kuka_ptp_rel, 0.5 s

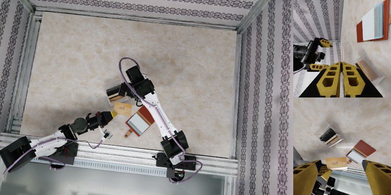R joints 34 105 99 -75 -13 42, 285 -59 178, 1 26 -96, -12 -96 -26, 92. L joints -50 69 11 46 7 91, 190 23 140, 50 -84 -22, -11 19 -97, 1. Camera 55 -150 1451, 18 2 -98, 11 -99 0

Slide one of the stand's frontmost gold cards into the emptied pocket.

R: PTP_REL {A1 2.74, A2 0.67, A3 0.32, A4 0.02, A5 0.60, A6 -0.46}
R: GRIP(92.7)
L: PTP_REL {A1 -0.43, A2 3.06, A3 -1.28, A4 5.68, A5 0.16, A6 6.28}
L: GRIP(0.0)
